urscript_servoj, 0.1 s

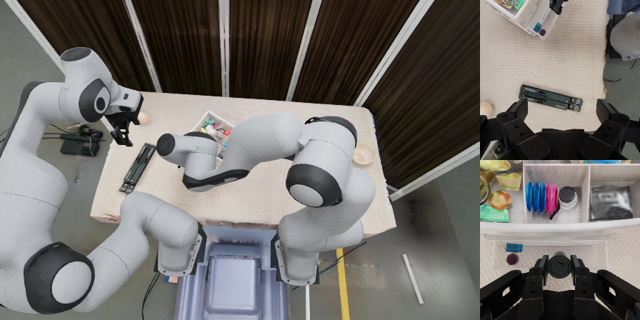R joints 6 8 58 -132 -35 128 75, 280 171 176, 29 -19 -94, -53 -85 0, 27. L joints -21 -54 35 -142 25 91 45, 281 392 377, -3 -6 -100, -100 0 3, 85. Camera -175 -2 1119, 46 2 -89, 6 -100 1
servoj([0.1133, 0.1457, 1.0084, -2.2979, -0.6163, 2.2322, 1.3134]) # right
rq_move(173) # right
servoj([-0.3724, -0.9511, 0.6110, -2.4813, 0.4291, 1.5879, 0.7773]) # left
rq_move(0) # left

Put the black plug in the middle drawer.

servoj([0.1133, 0.1607, 0.9995, -2.3027, -0.6347, 2.2472, 1.3241]) # right
rq_move(255) # right
